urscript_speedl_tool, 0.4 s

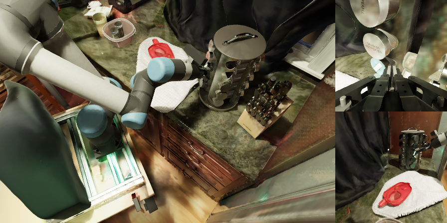R 160 637 555, 66 57 49, 60 -1 -80, 2. Camera 834, 0 87 49, 100 0 0

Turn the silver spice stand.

speedl(in_tool([0.022, -0.049, 0.032, -0.25, 0.00, 0.17]), a=5)
rq_move(251)
